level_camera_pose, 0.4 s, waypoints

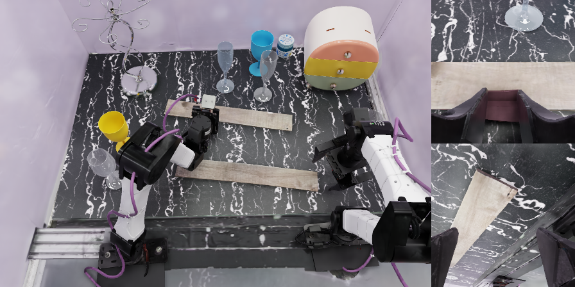R 302 870 362, -3 100 7, 37 7 -92, 90. L -53 930 620, 15 23 96, 99 3 -16, 36. Camera 962, -3 88 47, 100 3 0
R575718341497600507537507408090 L487732405515523596599503484036

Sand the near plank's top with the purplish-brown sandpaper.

R578711338508598516571506429091 L487729407516518597599501484000
